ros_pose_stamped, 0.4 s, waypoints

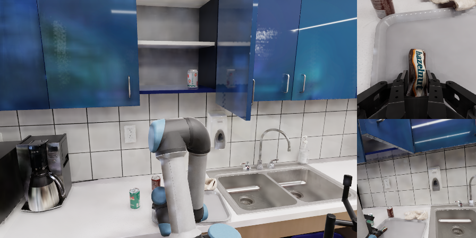R 452 134 27, 67 -21 -71, -29 -96 0, 30. Camera -686 313 784, 95 -20 -22, -21 -98 0
pose: {position: {x: 0.4521, y: 0.1336, z: 0.0272}, orientation: {x: 0.915, y: -0.136, z: 0.376, w: 0.057}}
gripper: {position: 0.0295}

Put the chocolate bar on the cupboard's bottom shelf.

pose: {position: {x: 0.4508, y: 0.1343, z: 0.0545}, orientation: {x: 0.915, y: -0.136, z: 0.376, w: 0.055}}
gripper: {position: 0.0003}
